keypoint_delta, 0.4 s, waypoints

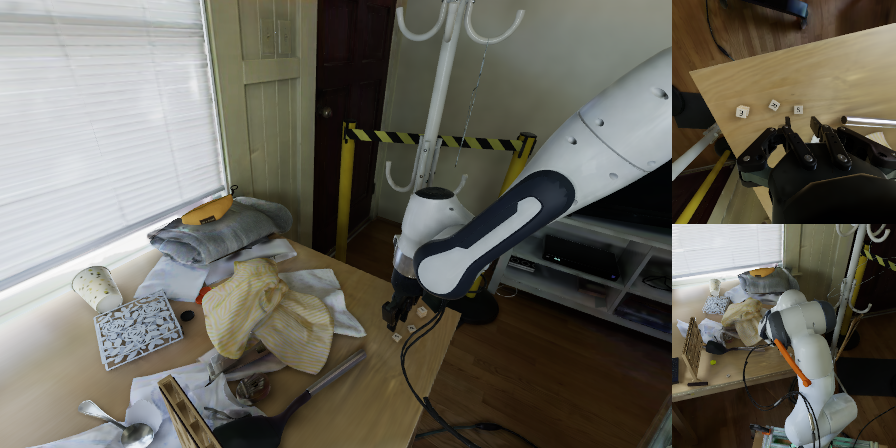R 176 594 542, -5 100 1, -70 -3 -71, 41. Camera 642, 3 52 85, 100 -5 0

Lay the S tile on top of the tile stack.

R488502494495498503506500505
